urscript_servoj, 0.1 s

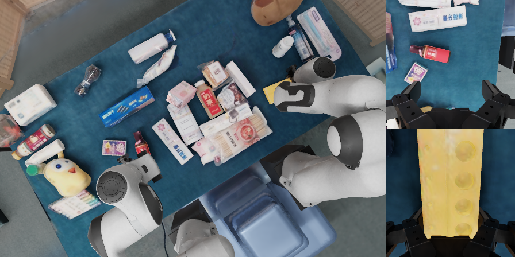R joints -15 8 -10 -166 13 173 18, 297 -410 16, 0 0 -100, -99 17 0, 66. L joints 0 -41 1 -154 0 112 46, 325 252 301, -2 -2 -100, -100 0 2, 85. Camera 316 59 1367, 4 -3 -100, -54 -84 0
servoj([-0.2610, 0.1320, -0.1774, -2.8920, 0.2188, 3.0223, 0.3059]) # right
rq_move(56) # right
servoj([-0.0017, -0.7135, 0.0162, -2.6898, -0.0016, 1.9597, 0.7966]) # left
rq_move(0) # left

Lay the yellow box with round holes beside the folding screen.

servoj([-0.2655, 0.1421, -0.1684, -2.8855, 0.2274, 3.0262, 0.3006]) # right
rq_move(0) # right
